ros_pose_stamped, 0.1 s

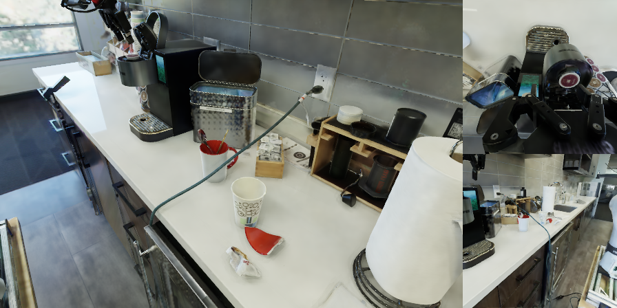R 568 416 368, 33 2 -94, -9 100 -2, 73. Camera 233 -585 548, 53 65 -54, 78 -62 2
pose: {position: {x: 0.5682, y: 0.4155, z: 0.3685}, orientation: {x: -0.048, y: 0.984, z: -0.001, w: 0.169}}
gripper: {position: 0.0725}

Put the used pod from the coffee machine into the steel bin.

pose: {position: {x: 0.5785, y: 0.4582, z: 0.3672}, orientation: {x: -0.025, y: 0.985, z: -0.001, w: 0.172}}
gripper: {position: 0.0726}
